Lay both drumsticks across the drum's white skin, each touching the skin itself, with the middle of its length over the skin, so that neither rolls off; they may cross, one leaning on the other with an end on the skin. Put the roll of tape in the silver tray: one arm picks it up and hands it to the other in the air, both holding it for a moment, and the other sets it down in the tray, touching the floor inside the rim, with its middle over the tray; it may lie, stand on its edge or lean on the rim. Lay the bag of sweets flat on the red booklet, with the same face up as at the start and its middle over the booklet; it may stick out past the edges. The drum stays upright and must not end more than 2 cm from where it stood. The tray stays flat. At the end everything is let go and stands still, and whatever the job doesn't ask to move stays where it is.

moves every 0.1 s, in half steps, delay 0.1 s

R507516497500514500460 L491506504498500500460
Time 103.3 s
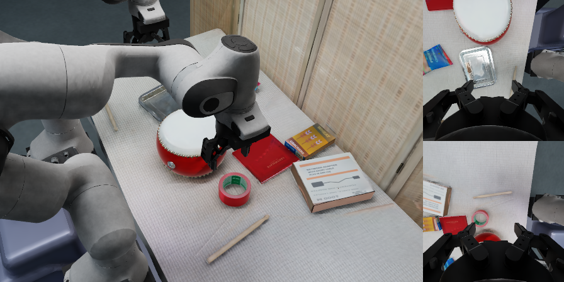C548 R509683393498600498413497451085e407596338 L449683504497600499413497451085e347596448

R515534495500526500460 L482512509498500500460
R522552490500542500460 L464526517494502499460
R525568487500552500463 L448538524490502498464
R525572489500556502472 L430550533489504496474
R522570490500556502481 L421558537487504493484
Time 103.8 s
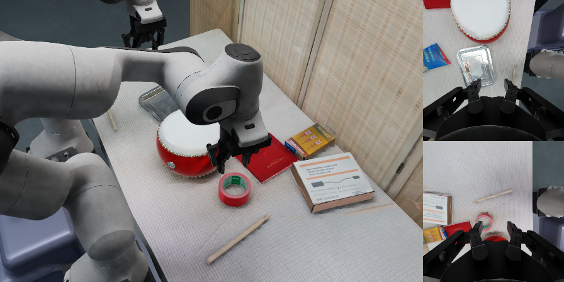C548 R512688391500600499405499468050e409594340 L445686506497600496413495451047e347596448

R515552495500544502490 L435546528491504494493
R513548495500544502500 L436548526491506494500
R515548497500546502500 L434548525489506494500
R511542496500538502500 L445540521491506494500
R511546494500542502500 L440546524489506494500
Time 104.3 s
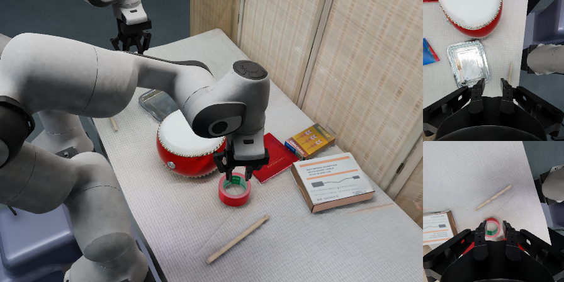C548 R516696390499600499400499495036e413592345 L434694512499599488412494453036e344597448

R513550495500546500500 L435550528489506494500
R511542496500538500500 L447542522491506494500
R511546494500542502500 L440548524489504494500
R513548495500546502500 L435552528487506493500
R511542496500538502500 L446546524489506496500
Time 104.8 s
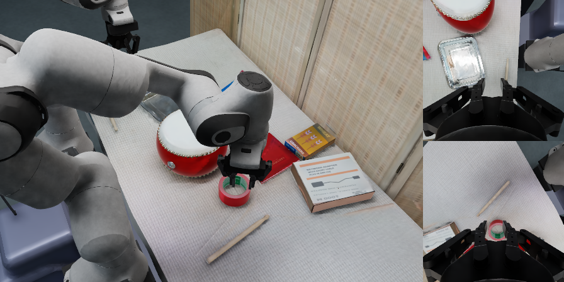C548 R519702389500600499402500519036e418590349 L423700517503598480411494455036e344597448

R511548494500542502500 L441552527487506495500
R513550495500546502500 L437556530486506497500
R511544496500538500500 L448548524490506498500
R511548494500540502500 L441552529488504498500
R513552495500546502500 L436554532488506498500
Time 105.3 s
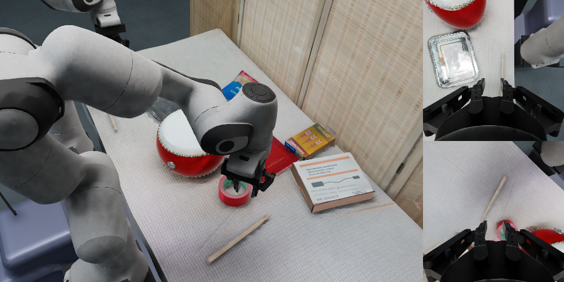C548 R522708388500600499409500542036e423589353 L413707521506596472410493457036e346596451

R511546494500538502500 L445544528490506500500
R513552495502542502500 L438546532488506500500
R513552495502542500500 L438546534490506500500
R513548495502538500500 L444542533492504500500
R513552495500538502500 L447540532494504501500
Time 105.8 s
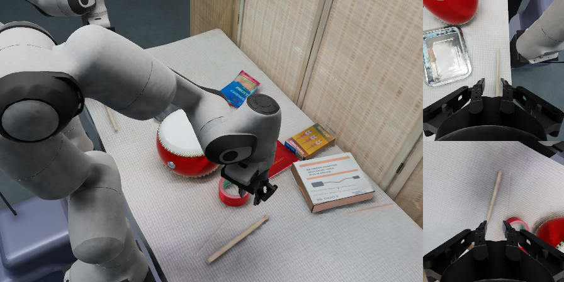C548 R525715387500600500422500563036e430588356 L404715525509594466409493459036e350593457

R513554495500538502500 L451536529493504503500
R513554495500536502500 L456532526495504503500
R511546496500530502500 L465526521497504504500
R511540496500520502500 L472522517
R511534496500512502500 L479518512
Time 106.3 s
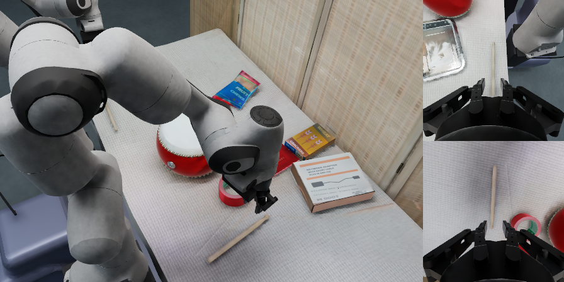C548 R527722386500600500436500577036e437588358 L397719529508592463409492460036e354591463

R511530498500506502500 L482514511
R513528498 L482514509
R513528498 L482512509
R513528497 L482512509
R511524496 L484512507
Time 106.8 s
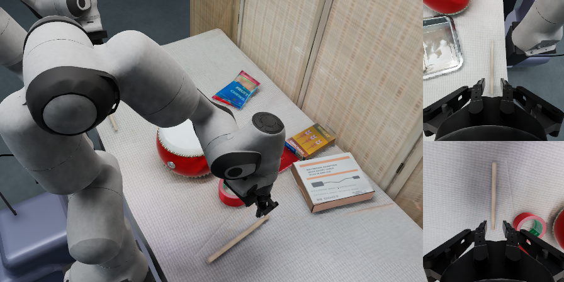C548 R528726385500600501438500578036e442588359 L396721530508592463409492460036e356591464

R509520498 L484510507
R509516498 L487508505
R507512497 L489508504
R507510497 L489508504
R505510497 L489508504
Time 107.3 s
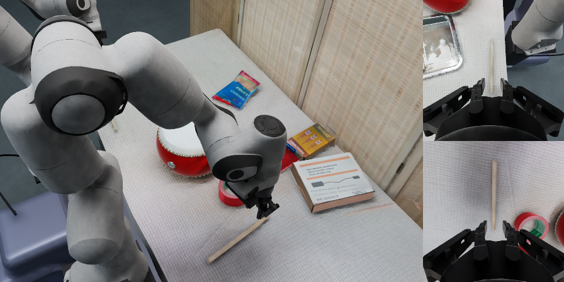C548 R529727385500600501438499579036e445588359 L395721531508592463409492460036e356591465

R505508497 L489506504
R502508498 L493504503
R502504500 L496502501
hold
hold
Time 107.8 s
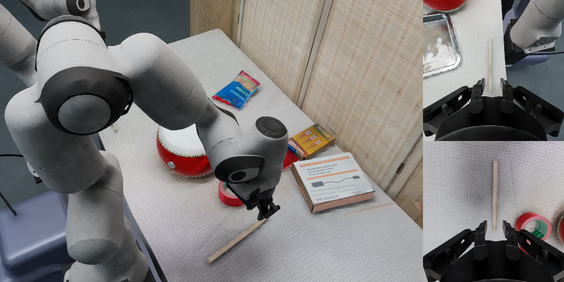C548 R530729385499600500439500579036e446588360 L394722531507592462408491461036e357590466

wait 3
R487512491 L506516489
R477526483 L513534476
R462544474 L521558459
R452560466 L526576444
R445568460 L531586437496498497500
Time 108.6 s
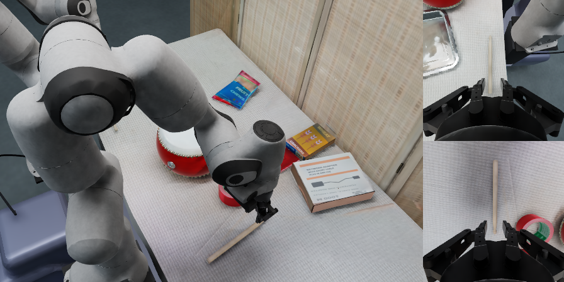C548 R528732384500600500439500579036e448589360 L394726529506593464408491461036e359590467

R449570461 L533590437
R454572464 L530594441
R467558471 L523576456
R478552479 L513568468
R485550485 L508562481
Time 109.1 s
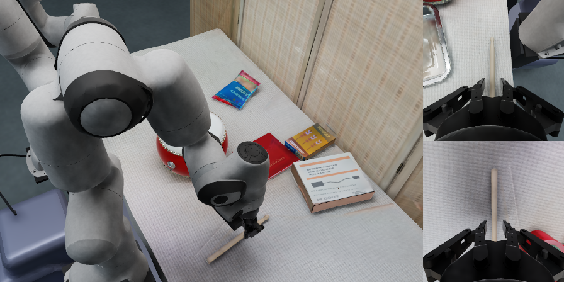C548 R520743379500600500439500579036e455590360 L399741520509592463408493461036e368589476

R490544488 L504552489
R492540490 L500546492
R494528491 L497532495
R495516493 L498520498
R499508494 L502510500
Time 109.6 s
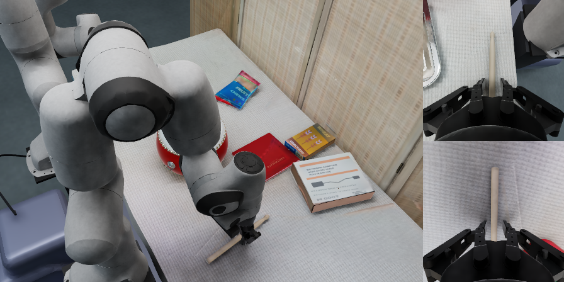C548 R519750378499600500438500579036e462592360 L399749518508592462408492461036e381590483

R501502494 L506504501
R501502494 L508502500
R501502494 L511500498
R501502494500502500464 L509500498500498500464
R498502498500502500464 L505500497500498502464
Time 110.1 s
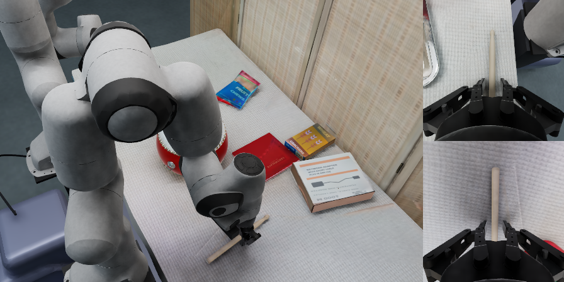C548 R519750377500600500439500579035e463592360 L399750519508592463408492461034e383590484

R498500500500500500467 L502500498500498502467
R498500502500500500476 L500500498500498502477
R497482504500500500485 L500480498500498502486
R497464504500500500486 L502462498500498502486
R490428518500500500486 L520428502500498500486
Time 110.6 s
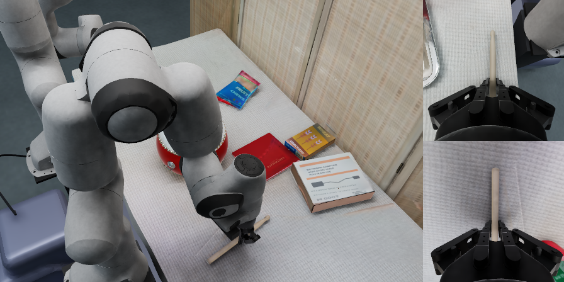C548 R519750376500600500439500579014e462592360 L399749519506593463408490461014e382590483

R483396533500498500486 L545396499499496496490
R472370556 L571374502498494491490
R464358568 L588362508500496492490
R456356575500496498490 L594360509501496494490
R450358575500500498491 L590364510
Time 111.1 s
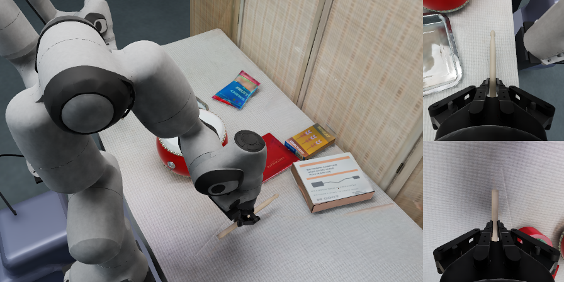C548 R518735384499600500439500579009e444589360 L409734520507592462409491461014e365589474

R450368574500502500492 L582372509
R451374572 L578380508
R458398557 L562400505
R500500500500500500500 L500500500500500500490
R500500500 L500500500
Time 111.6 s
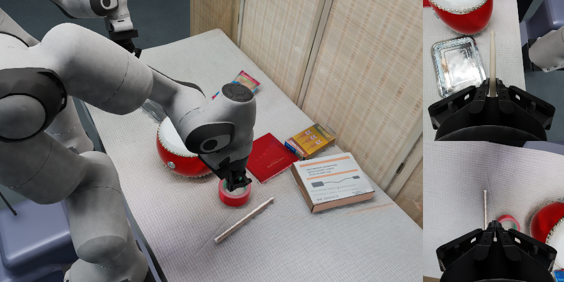C548 R513714397501600499438502579001e421589355 L425715523509593463408493461014e357591468

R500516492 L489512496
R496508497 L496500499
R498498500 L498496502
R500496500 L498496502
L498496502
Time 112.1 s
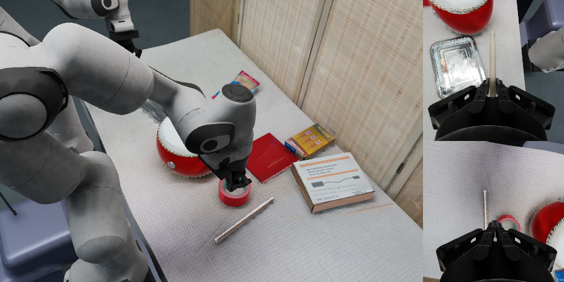C548 R513716397501600499439501579001e421589356 L425716522508592462409492460014e358590468

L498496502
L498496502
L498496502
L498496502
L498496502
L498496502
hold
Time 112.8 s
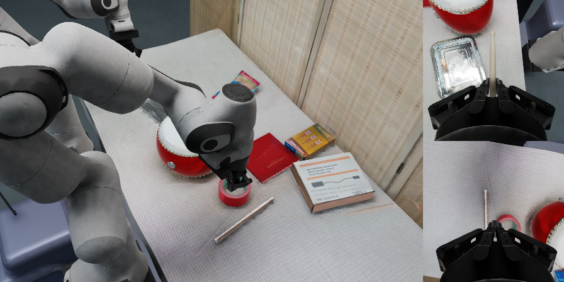C548 R513715397501600499439502579001e421589356 L425715522509592462409492460014e358590468

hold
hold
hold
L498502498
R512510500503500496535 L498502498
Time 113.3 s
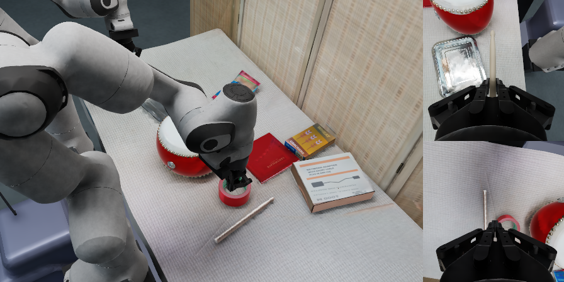C548 R513715397500600499439501579001e421589356 L425715523509592463409493460014e357590467

R524524501506500493535 L498502498
R547544501511500486532
R561566502516498481524
R555570499516498483515
R549572498515500487506
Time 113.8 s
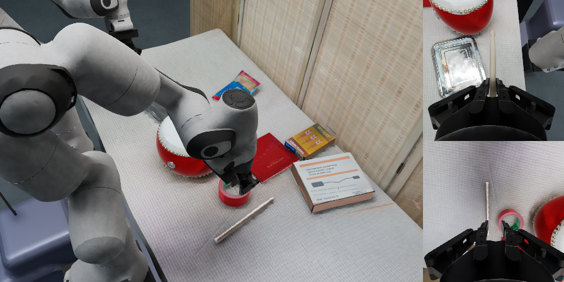C548 R519718398507600504438501578033e426589357 L425715522509592463409493460014e357590467

R545566499513500488500
R540558502510500490500
R534550503508500491500
R527544506507498493500
R523532509505498495500
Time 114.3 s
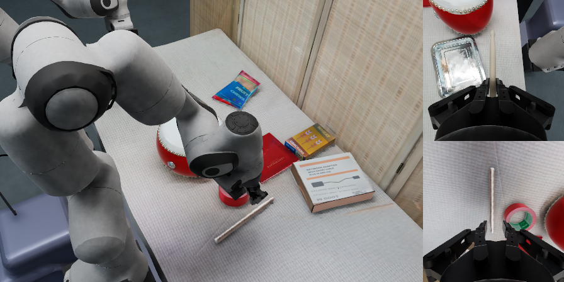C548 R526727396514598511438500579035e439588360 L424715522509592463409493460014e357590467

R520528510
R520524510
R520524510
R521526508
R521528508
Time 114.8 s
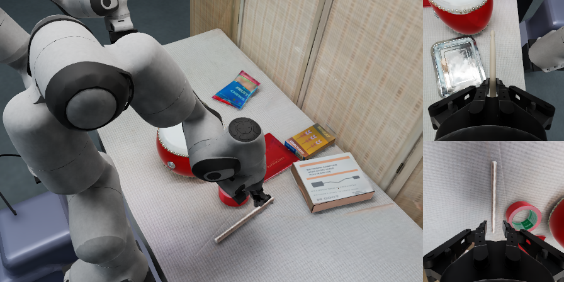C548 R529730397515598513438499578035e445588361 L424715522509592463409493460014e357590467

R517524508
R513520507
R511516506
R509514506
R507512506
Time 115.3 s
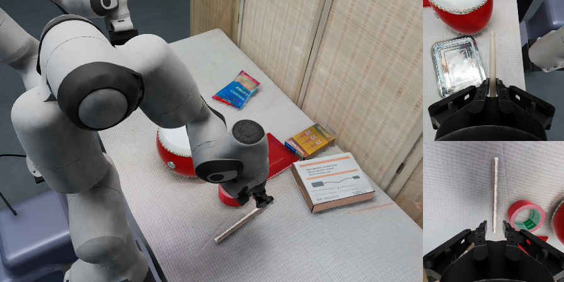C548 R530732397514598513438499578035e449589362 L424715522509592463409493460014e357590467

R507512506
R505512505
R503510505
R502506502
hold
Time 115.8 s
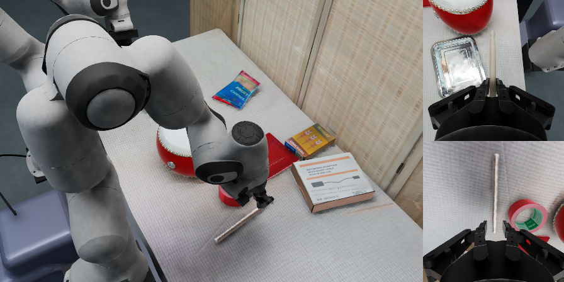C548 R531733398515598513438500578035e451589362 L424715522509592463409493460014e357590467

hold
R500496500
R500496500
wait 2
R498498500
R498498500
R498498500
R498498500
R487514491
R477530483
R466556475
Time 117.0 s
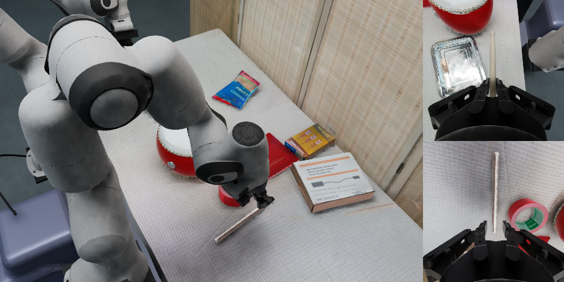C548 R531734398516598513438499578036e452590363 L424715522509592463409493460014e357590467

R459578469
R466568475
R477566483
R487560491
R498552498
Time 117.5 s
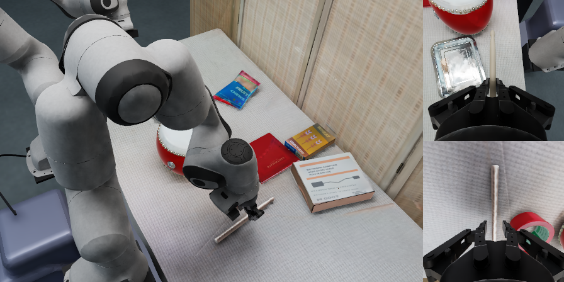C548 R525743393516598514438499579036e459592367 L424715522509592463408493460014e357590467

R506546499
R512534500
R515524499
R512516500
R510510500
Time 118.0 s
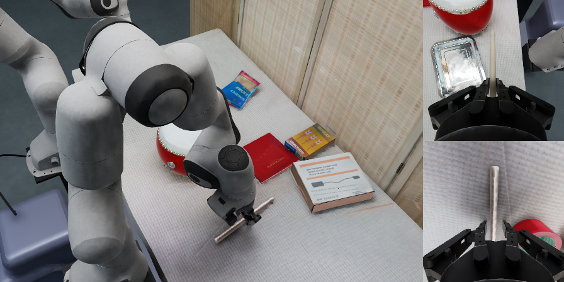C548 R524749393515598513437499578036e466595369 L424715522509592463409493460014e357590467

R508508500
R506506499
R506506499500502500464
R504506499500502500464
R502504500500500500467
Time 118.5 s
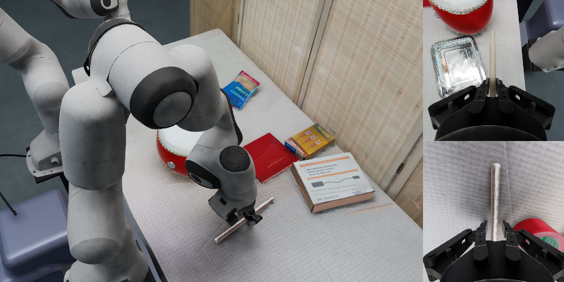C548 R525750393516598513438500578029e468595369 L424715522509592463409493460014e357590467

R500500500500500500476
R500478502500500500485
R498456502500500500486
R486414518500500500486
R465374534
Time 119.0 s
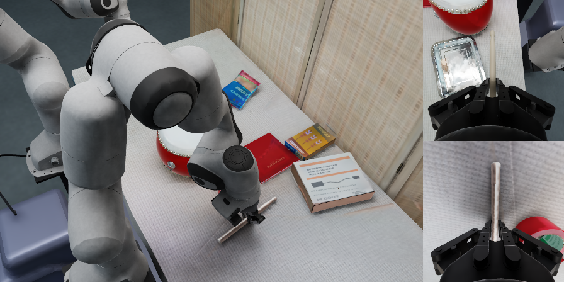C548 R528749393516598512437501578014e466595368 L424715522509592463409493460014e357590467

R441344551e269446422
R437366538e296456430
R430360535500506500490
R426366532498506500490
R425364540498506502490
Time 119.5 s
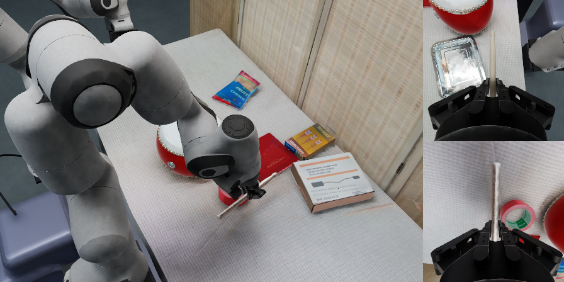C548 R525728402516598514436499577014e443589361 L425715522509592463409493460014e357590467

R432380535
R442398525
R456436507
R468466498496504501490
R473488490495504503490
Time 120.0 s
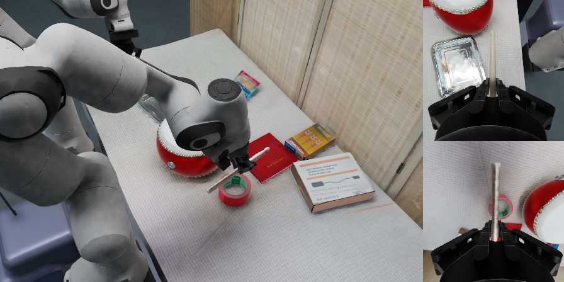C548 R519710410517597515436499577014e420590355 L425715522509592463409493460014e357590467

R476498489495504503490
R478500489495504503490
R478500489495504503490
R479498492
R485498493
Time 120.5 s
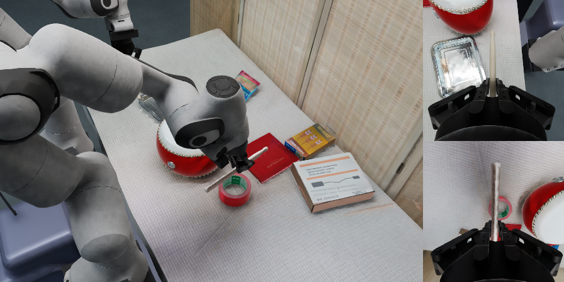C548 R517709409516598514437499577014e417590354 L425715522509592463409493460014e357590468

R491498494
R495498495
hold
hold
hold
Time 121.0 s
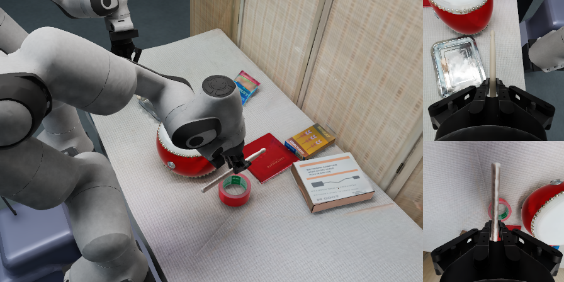C548 R515709408516598513438500578014e415591352 L425715522509592463409493460014e357590468

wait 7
R494502521500494500490
R484502538500490500490
R471502563500480500490
R465500581500474500490
R464500587502472500490
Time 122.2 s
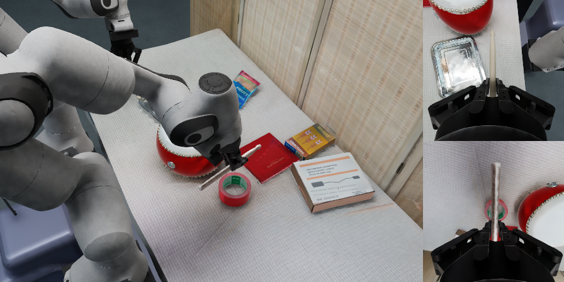C548 R512709413515598513433500575014e416591351 L424715522509592463409492460014e357590468

R463500590502468500490
R462500594502464500490
R467502589502464500490
R467502591504464501490
R466502595504462503490
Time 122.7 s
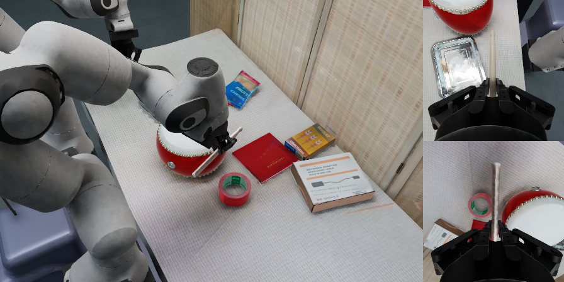C548 R504709427513598515420501560014e419590351 L424715522509592463409492460014e357590468

R469504590504464503490
R467504593504464503490
R464504597504464503490
R463504599505464503490
R463512601505468503490
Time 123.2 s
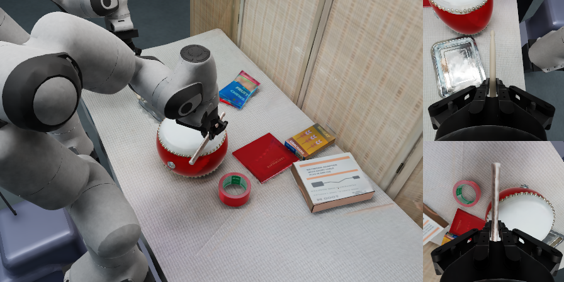C548 R497709442509598517409501542014e425589355 L424715522509592463409492460014e357590468

R463522599506472501490
R475534581504480501490
R484544560504488501490
R496544538504492503490
R505538524
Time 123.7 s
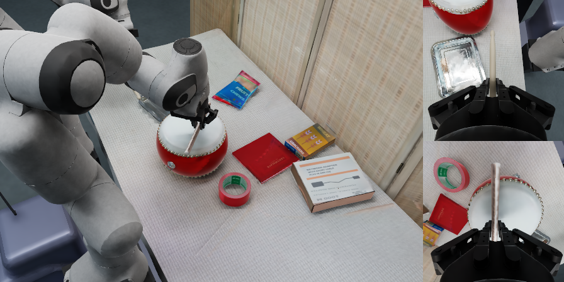C548 R490713454506598519404500529014e431588361 L424715522509592463409492460014e357590468

R509524518
R509512516
R509504514
R510500512
R510498512503498496516
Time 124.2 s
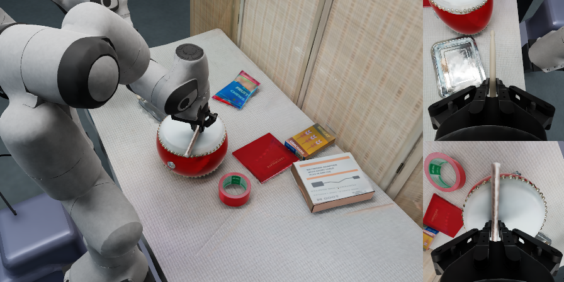C548 R489717455504598519404499529014e436588365 L424715522509592463409492460014e357590468

R508500510502498498516
R507500507500498498516
R505502503500498500508
R504502499
hold
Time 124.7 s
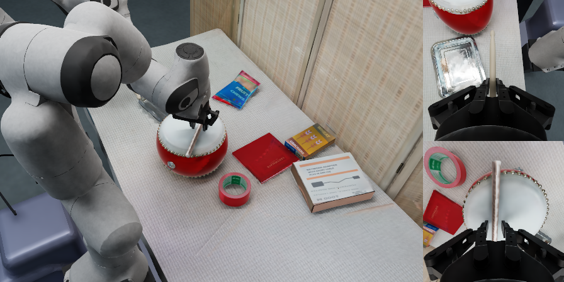C548 R490716457505598520404499528030e436588365 L424715522509592463409492460014e357590468

R500486498 L513498484500504500490
R498470500 L529496467500510500490
R502454488500498500500 L550494447500516500490
R506444473502494500500 L565492432500520498490
R507436456502492500500 L573490421500522498490
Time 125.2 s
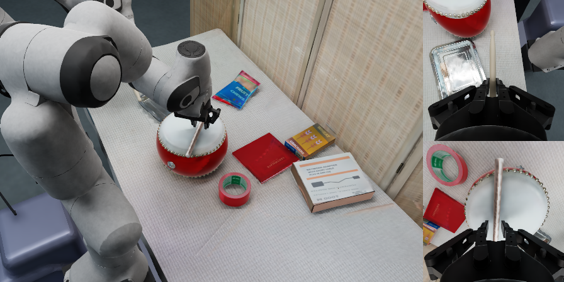C548 R492714458505598520404500527030e436588365 L428715519506592462406492466014e358590468

R504448460 L556492436500514498490
R503462444505488503510 L552492435500516498490
R505478427507482504510 L555492432499518496490
R508488412509476504508 L563490423499520496490
R502490423507480504500 L552492433499518496490
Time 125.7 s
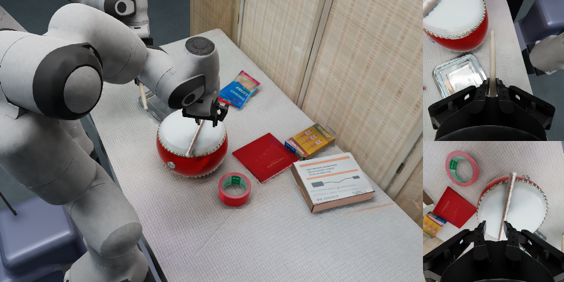C548 R497708451504597523402500519040e431588359 L439713508500593463403492479014e360590469

R497494426509478504500 L556492434498518498490
R492496431511474506500 L558492434498520498490
R492500429513472507500 L567490430498524498490
R489498443511476506500 L557494442498520500490
R489504445513476507500 L559496443498522500490
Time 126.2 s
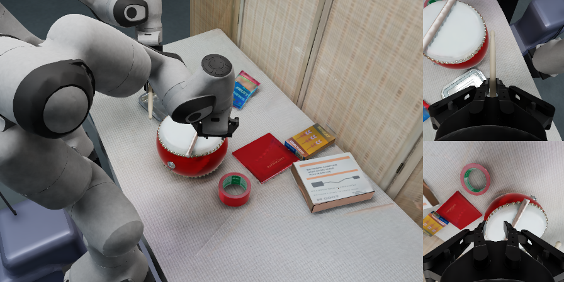C548 R503708438500596527400499503040e429588353 L449711496496593463400493494014e362590471

R488508447513474507500 L561496441498522502490
R489514443515472507500 L569496434498526500490
R487510454513476507500 L558498445498522500490
R486514456515476507500 L561498443498522500490
R486518458515474507500 L561498441498524502490
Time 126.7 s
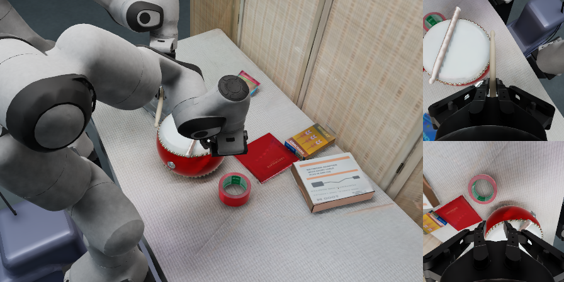C548 R507711427495595531401499488040e431588349 L459710485490593465401493508014e369589471

R489526453517470508500 L569498434496526501490
R487522463515476507500 L558500445496522501490
R492532460514474509500e524498501 L561504441496520499490
R495542456514470509500e538498512 L563508439496520499490
R497546454514468509500 L563508439496518499490
